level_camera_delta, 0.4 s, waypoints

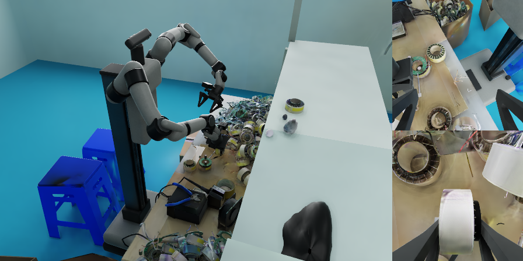R 123 1023 1326, 20 90 38, 90 -2 -44, 38. L 48 843 1441, -55 64 -53, -69 1 72, 84. Camera 1097, 0 57 83, 100 0 0

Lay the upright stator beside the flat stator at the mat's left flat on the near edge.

R457456476488463461487 L500500500500500500501
